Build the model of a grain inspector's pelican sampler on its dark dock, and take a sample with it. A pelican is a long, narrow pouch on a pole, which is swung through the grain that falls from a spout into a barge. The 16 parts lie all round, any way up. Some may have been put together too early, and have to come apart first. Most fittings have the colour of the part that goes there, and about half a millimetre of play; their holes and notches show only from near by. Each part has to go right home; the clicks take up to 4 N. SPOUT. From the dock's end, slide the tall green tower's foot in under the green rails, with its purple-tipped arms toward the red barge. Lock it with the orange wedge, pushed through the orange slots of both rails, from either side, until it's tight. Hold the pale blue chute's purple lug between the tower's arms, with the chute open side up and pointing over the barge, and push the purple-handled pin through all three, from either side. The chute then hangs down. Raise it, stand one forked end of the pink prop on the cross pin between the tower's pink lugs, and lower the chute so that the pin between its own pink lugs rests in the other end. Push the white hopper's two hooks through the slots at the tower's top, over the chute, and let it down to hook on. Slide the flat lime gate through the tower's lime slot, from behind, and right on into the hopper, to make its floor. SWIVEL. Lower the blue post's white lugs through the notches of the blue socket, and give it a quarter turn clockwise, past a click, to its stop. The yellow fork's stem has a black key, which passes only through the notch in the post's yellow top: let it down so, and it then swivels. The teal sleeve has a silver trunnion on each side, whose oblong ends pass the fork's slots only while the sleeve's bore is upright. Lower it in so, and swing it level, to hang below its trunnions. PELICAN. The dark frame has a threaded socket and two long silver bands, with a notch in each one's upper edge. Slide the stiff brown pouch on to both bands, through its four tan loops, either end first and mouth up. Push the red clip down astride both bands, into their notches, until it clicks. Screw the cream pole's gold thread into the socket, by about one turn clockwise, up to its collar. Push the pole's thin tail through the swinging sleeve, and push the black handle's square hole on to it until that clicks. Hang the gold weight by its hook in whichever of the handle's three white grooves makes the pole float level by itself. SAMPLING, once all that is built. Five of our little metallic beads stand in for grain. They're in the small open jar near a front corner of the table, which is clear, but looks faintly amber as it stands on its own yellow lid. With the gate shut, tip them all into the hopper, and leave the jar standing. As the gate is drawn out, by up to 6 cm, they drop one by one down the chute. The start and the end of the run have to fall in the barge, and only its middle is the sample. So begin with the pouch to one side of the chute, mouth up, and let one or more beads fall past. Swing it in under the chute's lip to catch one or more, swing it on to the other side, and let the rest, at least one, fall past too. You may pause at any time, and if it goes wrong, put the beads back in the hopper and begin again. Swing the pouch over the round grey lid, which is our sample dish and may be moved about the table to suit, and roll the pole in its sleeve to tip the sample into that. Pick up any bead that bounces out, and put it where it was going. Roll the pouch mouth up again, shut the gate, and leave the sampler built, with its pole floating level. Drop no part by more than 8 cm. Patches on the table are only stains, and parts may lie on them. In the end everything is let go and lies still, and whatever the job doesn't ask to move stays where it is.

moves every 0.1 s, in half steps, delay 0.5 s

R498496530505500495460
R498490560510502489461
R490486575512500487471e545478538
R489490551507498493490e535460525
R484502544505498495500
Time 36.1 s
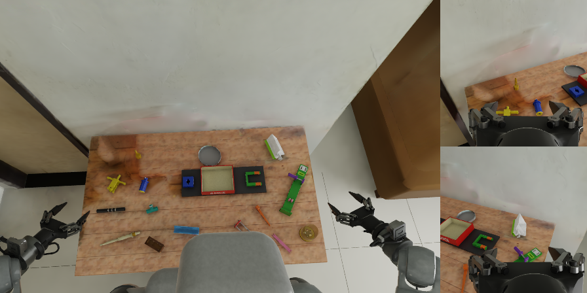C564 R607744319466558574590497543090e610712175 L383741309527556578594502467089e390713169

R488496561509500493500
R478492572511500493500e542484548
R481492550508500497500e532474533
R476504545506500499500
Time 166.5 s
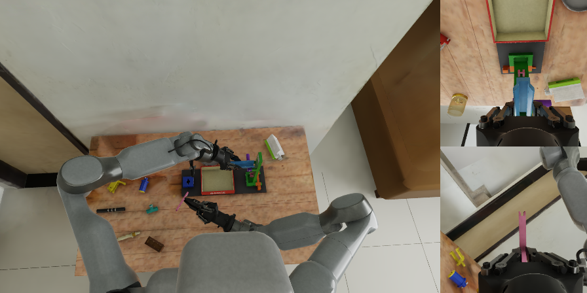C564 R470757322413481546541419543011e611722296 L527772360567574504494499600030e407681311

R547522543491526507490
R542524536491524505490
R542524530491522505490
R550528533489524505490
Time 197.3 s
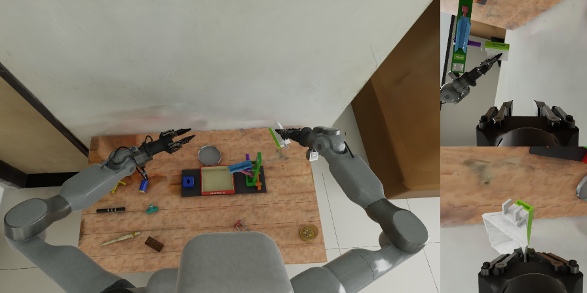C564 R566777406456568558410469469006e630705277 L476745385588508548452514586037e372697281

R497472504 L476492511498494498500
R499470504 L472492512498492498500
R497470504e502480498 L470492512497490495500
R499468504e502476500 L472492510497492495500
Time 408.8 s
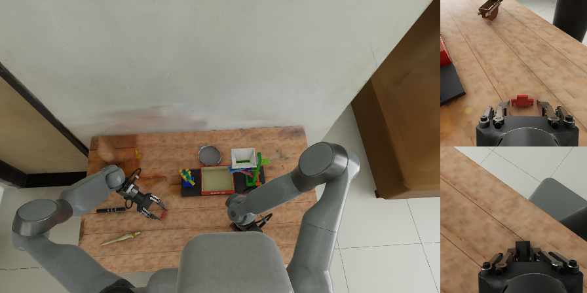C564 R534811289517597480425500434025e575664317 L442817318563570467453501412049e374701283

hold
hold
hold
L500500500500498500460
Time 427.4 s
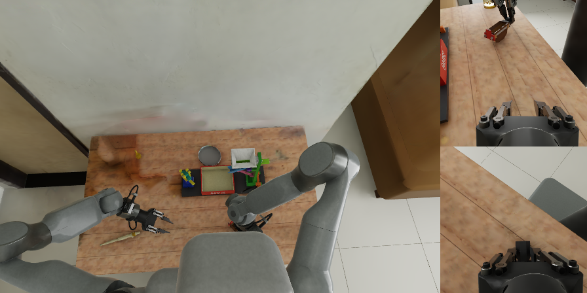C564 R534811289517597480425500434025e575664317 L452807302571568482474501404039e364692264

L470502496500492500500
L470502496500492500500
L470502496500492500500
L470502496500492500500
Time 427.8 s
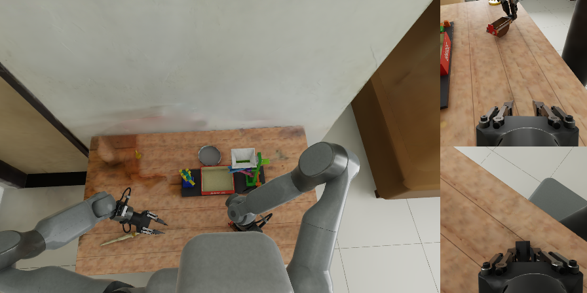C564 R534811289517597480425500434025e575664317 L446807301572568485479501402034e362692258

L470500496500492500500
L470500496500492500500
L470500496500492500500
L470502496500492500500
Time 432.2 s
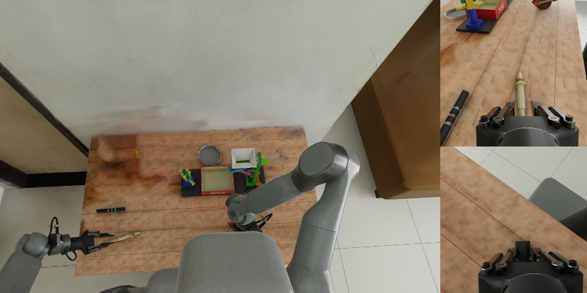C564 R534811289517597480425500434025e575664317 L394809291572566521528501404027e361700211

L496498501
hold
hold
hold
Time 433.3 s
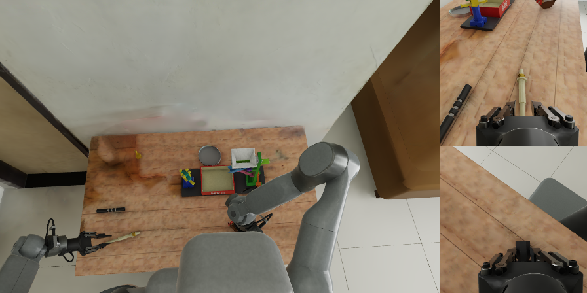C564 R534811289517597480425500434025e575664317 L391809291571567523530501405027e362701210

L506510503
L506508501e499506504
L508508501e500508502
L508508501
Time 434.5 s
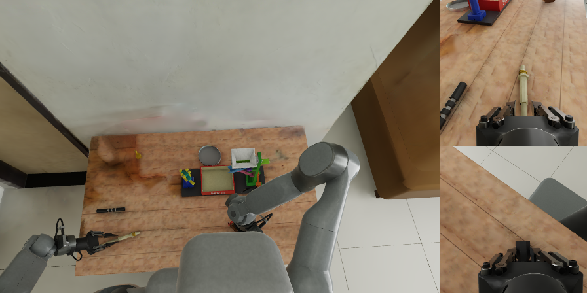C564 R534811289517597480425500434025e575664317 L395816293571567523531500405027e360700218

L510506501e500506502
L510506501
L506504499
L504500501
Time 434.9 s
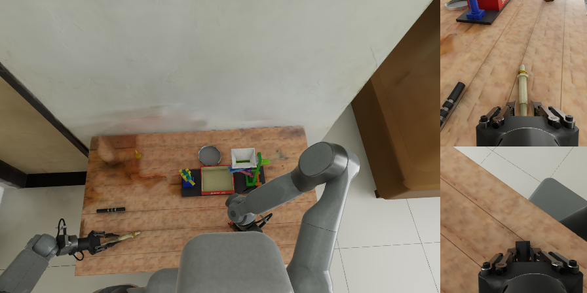C564 R534811289517597480425500434025e575664317 L396817293571567523531500405027e360699220

hold
hold
L504500501502502500473
L506502501502502500473
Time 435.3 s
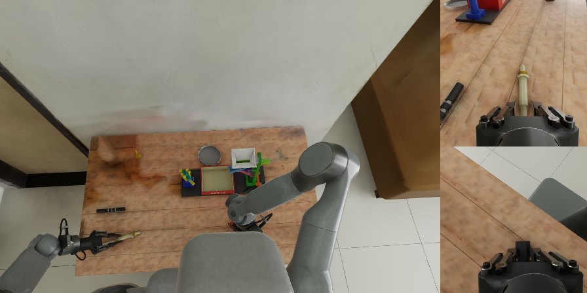C564 R534811289517597480425500434025e575664317 L398818293571567523531500405027e360700220

L504502501500502500483
L502500500500502500488
L500500498500500500488
L500500498500500500488
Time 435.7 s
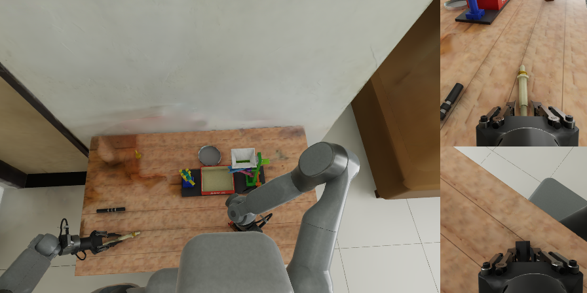C564 R534811289517597480425500434025e575664317 L398818294571567523531501405023e360699221

hold
hold
hold
R493498505497504504490 L500488500
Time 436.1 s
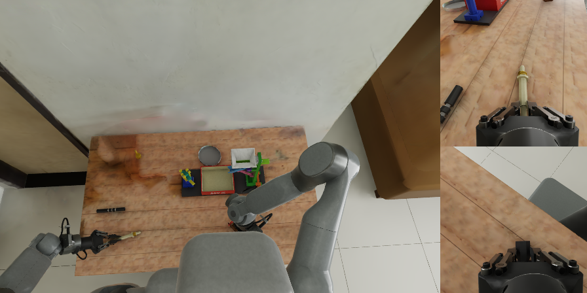C564 R534811289517597480425500434025e575664317 L399818294571567523530501405013e359699222

R488496511497508508490 L500476500
R486494516497512510490 L501470504
R485492518499512510490 L501468504
R485492518499512510490e520488489 L502468502
R490494515499510508490e507484491 L500476502
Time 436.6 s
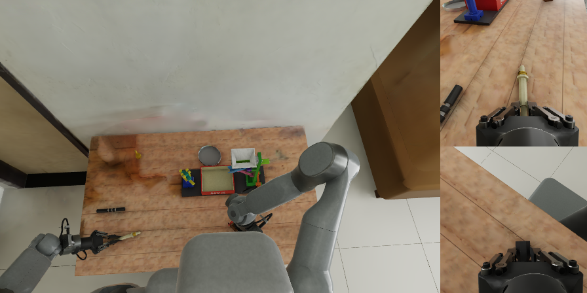C564 R534811289517597480425499434025e576664317 L398818293571567522529501404013e360700220

R496494518499508506490 L506480503498498498490
R492494515499508506490 L510478503494496497490
R490494515499510508490 L514472504492496497490
R488494515499512510490 L516470504494496497490
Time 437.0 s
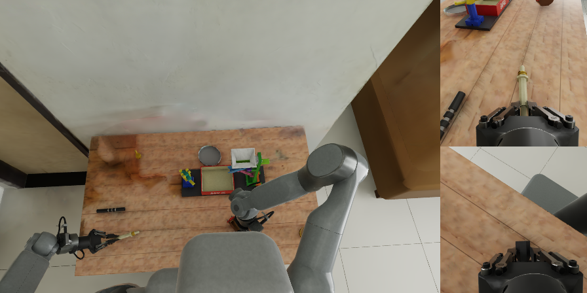C564 R531810290509597477421493439025e580664315 L398813293571567522529501404013e361702213

R490492517499512510490e514490490 L515470506494496497490
R490492517497510508490e507486491 L516472504493496495490
R496496514499506504490 L510482503
R492496513499508506490 L514488504494496497490
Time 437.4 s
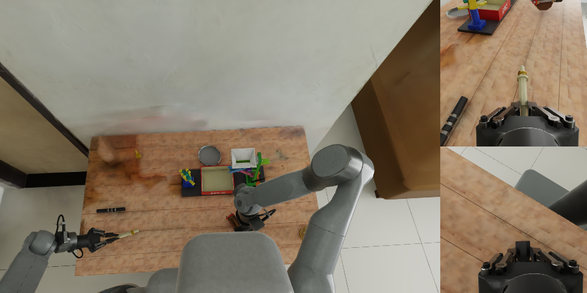C564 R529809293503597475418488444025e583662314 L399808294571567522531498405013e362703209

R488492513499512510490 L520486505488494496490
R488492516499514510490e514492490 L525482507487494494490
R487492518497512510490e509490491 L525484507487494494490
R489492519497510510490 L525486507487494494490
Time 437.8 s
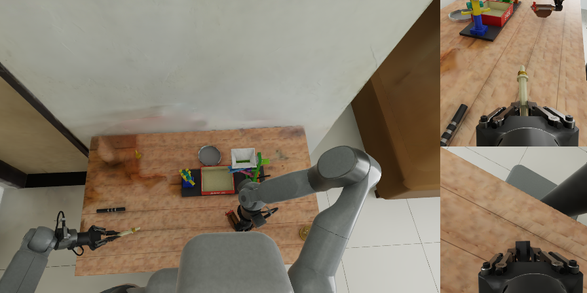C564 R527808295495596473415482450025e586661312 L402803295572566520533493406013e363704208

R487492518499512510490 L525484507487494494490
R487492518498514512490 L525486505487494494490
R485490518496514512490 L527486508487494494490
R487492520496514512490e509494491 L527486508487494494490
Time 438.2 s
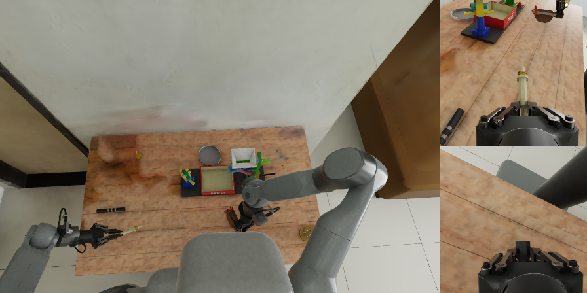C564 R524807297487595472413476457025e589661310 L406800296573566518537484408013e363703209

R488494515497512510490e501490496 L524488505488494496490
R492494517499512508490 L522488505486494496490
R485492518499514510490 L525484509487494494490
R485490518496514512490 L527484510487494494490
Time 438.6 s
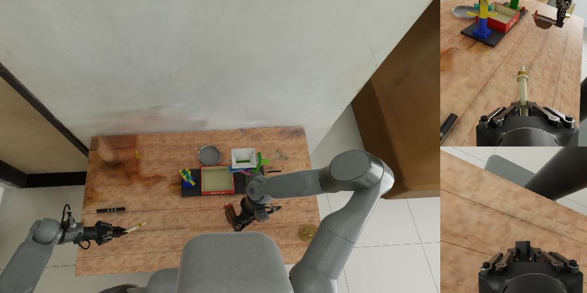C564 R521806300478593472412468464025e593661309 L411797297575565515540474412013e362702212

R485492518496514512490 L527488508487494494490
R488494515497512510490e507500495 L524490505489494494490
R486494512497512510490e505498497 L522488505486494496490
R488494515497512510490 L523488507486494496490
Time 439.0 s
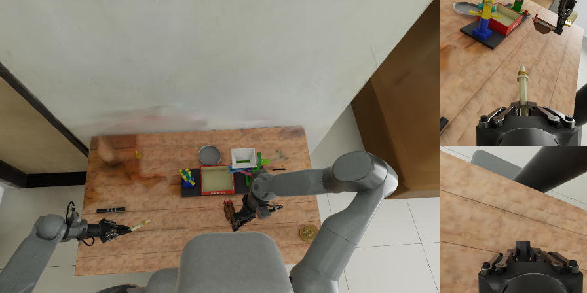C564 R519804302470591472412462471025e594661308 L415795298576564513543465417013e361701214

R485492518498514512490 L527486510487494494490
R486492516496516512490 L527486508485492494490
R488494513497512510490 L522490505489494494490
R488494515497512510490e506504497 L524488505489496494490
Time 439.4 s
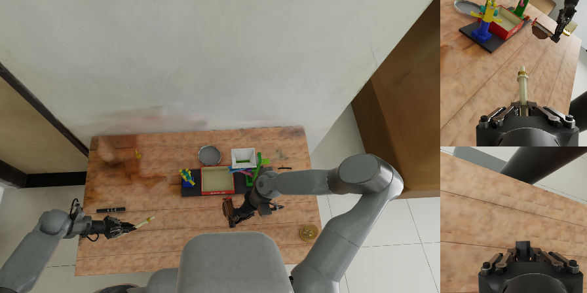C564 R515803306460588473413454481025e598663306 L420792300578562510545455423013e360700218

R486492514496512512490e506504497 L524488505486494496490
R488494515496514512490 L525488507484494496490
R488494516496514512490 L527486508485492494490
R488494513497512510490 L521490507489494494490
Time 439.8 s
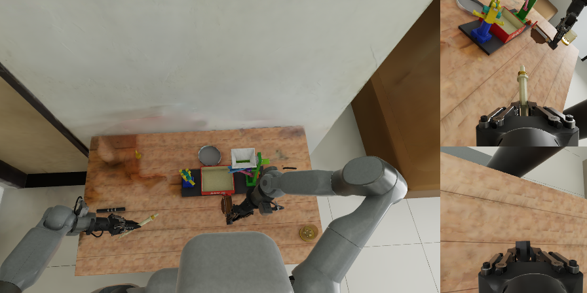C564 R512801309451584476415448489025e601664305 L425789302580560508547446430013e359699222

R488494515497512510490 L522490505489494494490
R484492514496512512490 L524488505486494496490
R484492516496514512490 L525488505484494496490
R484492516496514512490 L527488506485494494490
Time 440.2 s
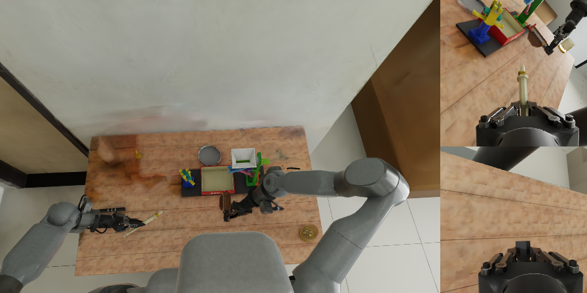C564 R509799312443579478419441497025e603666304 L430787303582557505548438438013e359697226

R486492514497512510490 L522490505486494496490
R486492514497512510490e504508499 L522492503486494496490
R484492516496514512490 L524488505487494494490
R488494515496514512490 L525488505485494494490
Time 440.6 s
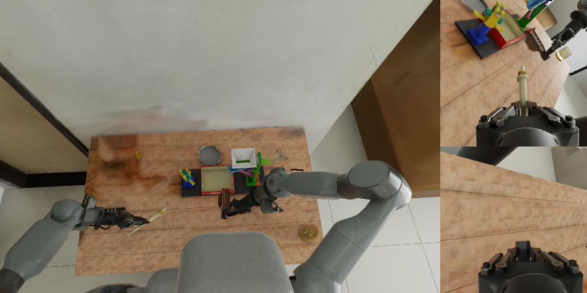C564 R507798314436575482424436505025e605668303 L435784305583555504548431446013e358696230

R488494515496514512490 L525490505484492496490
R488492515497512510490 L522492503486494496490
R486492514497510510490 L522490503487496494490
R484492516496512512490 L524490505487494494490
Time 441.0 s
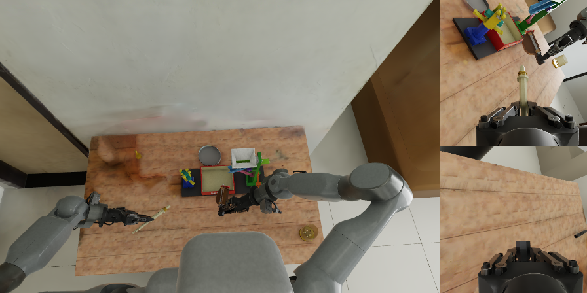C564 R503796317429569486429430512025e607671302 L439781307585552503548424455013e358694234

R483492518496514512490 L524490505486492496490
R486492516496514512490 L526490504484492496490
R488492513496512512490 L524490503487496494490e502484527
R488494513496512512490 L522490505487496494490e504480531
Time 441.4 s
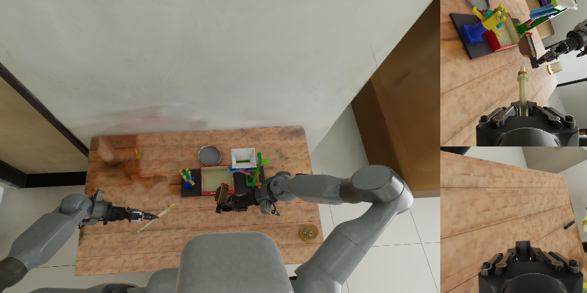C564 R501795320424564490436426519025e609674301 L444779308587549502547419465013e358693237

R486494516496512512490 L521488507486494496490
R484492516496514512490 L521488507486492496490
R486492516496514512490 L525488505485492494490
R486492510497510510490 L522490505486494496490e507472535
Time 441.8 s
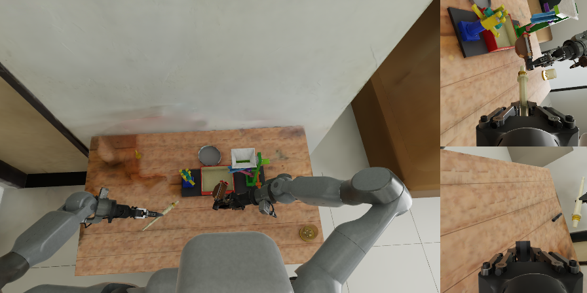C564 R498793323418558496443422526025e610677301 L449777309589546501545414476013e359692241

R486492512497512510490 L522492505486496496490e509470538
R486490516496514512490 L523490507486494496490
R484492514496514514490 L523492507486494496490
R484492514496512512490 L526490504485494494490e514468542
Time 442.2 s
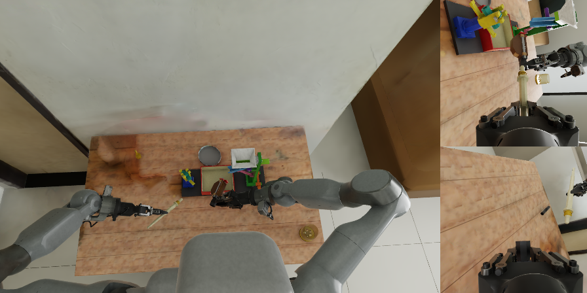C564 R495792326414551502452418532025e612681301 L454774311590543501543411487013e359689247

R488494513497510510490 L520492503486494496490e518462547
R488492515497510510490 L518500502488494498490
R488494515497512510490 L518504504488494496490
R488494513497512510490 L520506503488496496490e523476552
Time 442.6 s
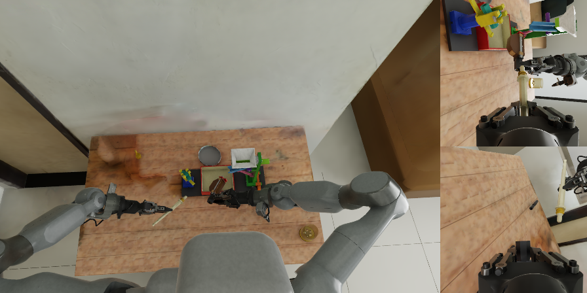C564 R492790329411545509461416538025e612684301 L459772313592540501540409497013e361684253

R488494511497510510490 L517504506488496496490e528468558
R489494509497510510490 L514506504490496499490
R491494509497508508490 L509508505492494497490
R493498505497504504490 L506506501494496497490e525478540
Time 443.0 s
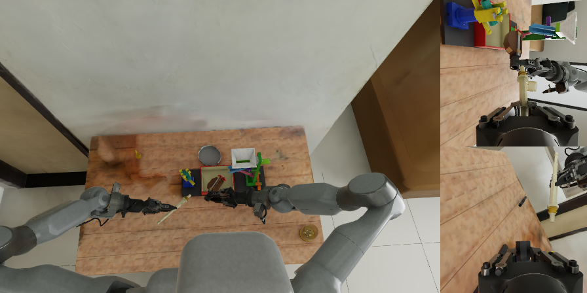C564 R489789332409539515470414542025e612688301 L463770314593537502537408508013e364679261

R493496505499504504490 L506506503e534470549
R493496507499506506490 L501510504
R493496505497506506490 L501512506
R493496505497504504490 L503510506e526488534
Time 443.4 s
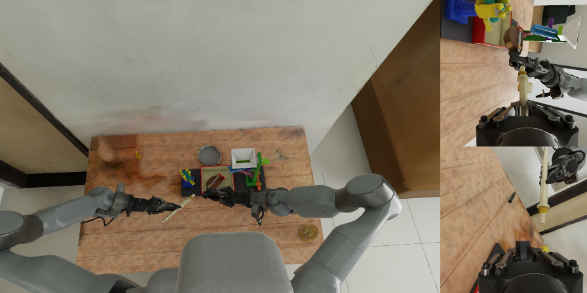C564 R487788334408533520479413545025e612691302 L467771315594535502534407515013e368675270

R493494507499504504490 L503508508e531482541
R493494507499506506490e503516496 L501512504
R493498505499506506490 L499512506
R495498505497506506490 L501510506e523494527
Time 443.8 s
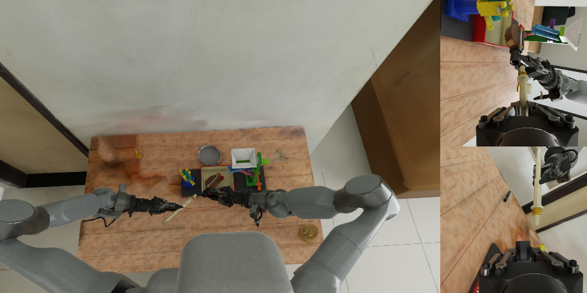C564 R486787335408531523483413547025e612693302 L468772315594534502534407517013e373671277

R495496505497504504490 L503508508e528490532
R495496507499504504490 L501512504
R493494507499506504490 L501512504
R493498505499506506490 L503510506
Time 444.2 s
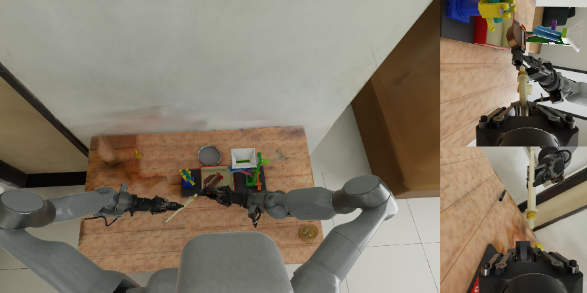C564 R485786336408528526487413548025e612694302 L469773316594534502534407517013e377670282

R494496503499504506490 L503506508e523494523
L501504506e521492521
L498504502
hold
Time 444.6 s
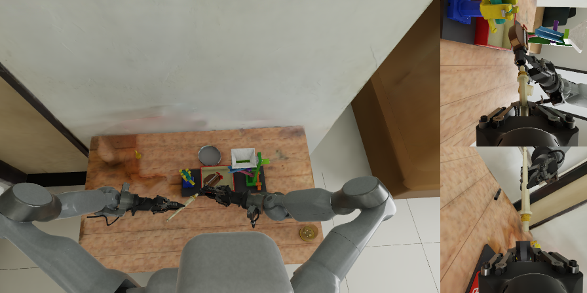C564 R484786338408526529490413549025e612696302 L470775317594534502534407517013e381669287

hold
hold
hold
hold
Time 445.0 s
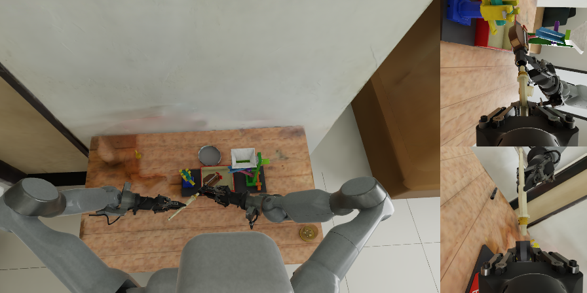C564 R483786338408524531494413550025e612698302 L471776318594534502533407517013e383669290

hold
L504502503
L506504503
L508504503
L509504505e516494514
L507502505e518494515
L506504503
L505506505
L507504505
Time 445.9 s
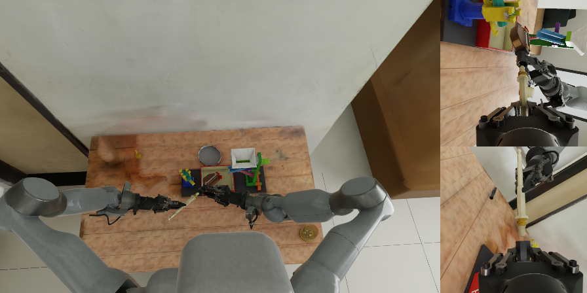C564 R483786338408524531494413550025e612698302 L471776319594534503533407518013e384669290

L507502505
L507504507
L507504507
L507504507
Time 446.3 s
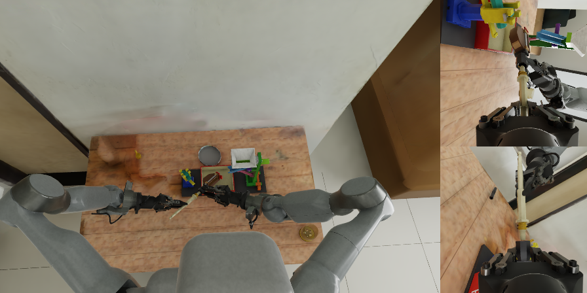C564 R483786338408524531494413550025e612698302 L472777320594534503533407518013e386669293

L507502505
L507504505e511498510
L507504505e513498510
L505504505
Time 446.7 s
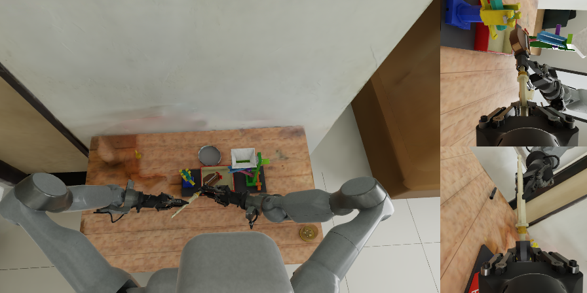C564 R483786338408524531494413550025e612698302 L473777321594534503533407518013e387670294

L505504505
L507504507
L507504507
L507504507
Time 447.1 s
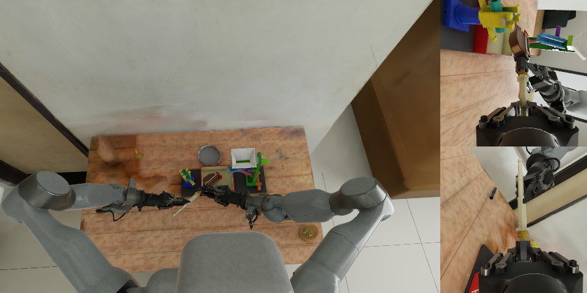C564 R483786338408524531494413550025e612698302 L474778322594534503533407517013e388670295

L507502505
L504502503
R499498496
R499498496
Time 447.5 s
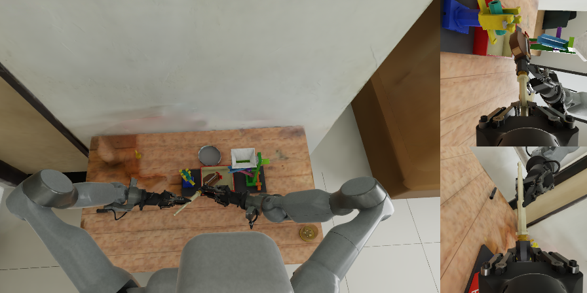C564 R483786338408524531494413549025e612698302 L475779324594534503533407517013e390671297

R498498498 L500500500
R498498498
R498498498
hold
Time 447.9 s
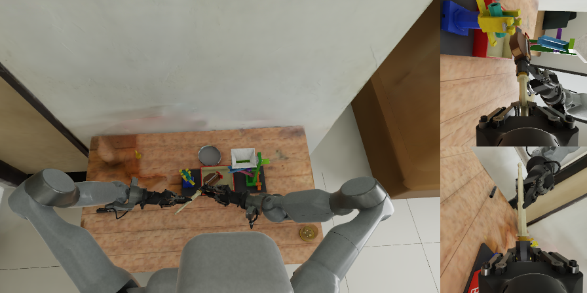C564 R484786339408524531494413549025e612698302 L476779325594534503533407517013e390671297

L500500500511506512490
L500502500519510523490
R498496498 L500500500525512528490
R496496497 L498500500525514528490
R496496497 L498500500525514528490
R496496497 L498500502525512528490e509452479
R496496497 L498500500523512527490e507454477
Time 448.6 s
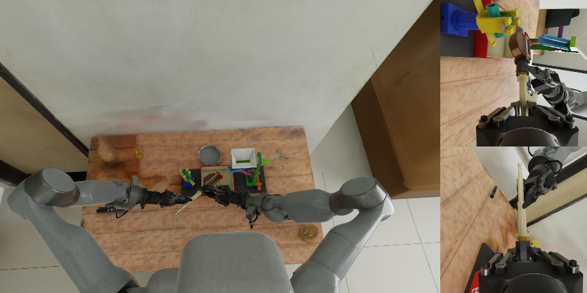C564 R484786339408525531494413550025e612698302 L476780324592539502539409512013e391669297

R498496498 L498498500523512527490
R498498500 L498500502525514528490
L498500502525514528490
L498500502525514528490
